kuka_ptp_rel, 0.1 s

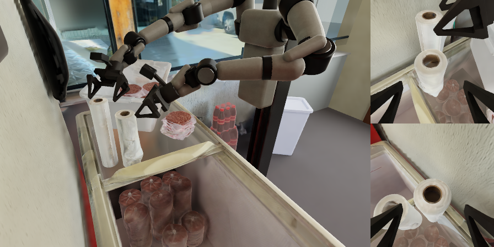R joints -73 2 -71 -28 67 12 -31, 730 2 253, 55 61 -57, 75 -67 1, 89. L joints -45 47 -49 -102 64 25 6, 625 96 228, 71 -46 -53, -54 -84 0, 89. Torso joints 698. Base. Camera 789 716 538, -40 -76 -51, -89 46 0

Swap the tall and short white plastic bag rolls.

R: PTP_REL {A1 0.75, A2 -3.40, A3 4.99, A4 5.97, A5 -5.67, A6 -0.46, A7 -1.86}
R: GRIP(88.6)
L: GRIP(89.7)
